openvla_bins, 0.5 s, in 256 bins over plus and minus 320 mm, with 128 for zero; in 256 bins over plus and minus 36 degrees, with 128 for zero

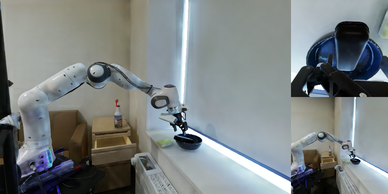R 237 246 992, 26 91 32, -54 -13 83, 80. Camera 528, 2 -99 -12

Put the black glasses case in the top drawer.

132 141 132 128 128 128 230
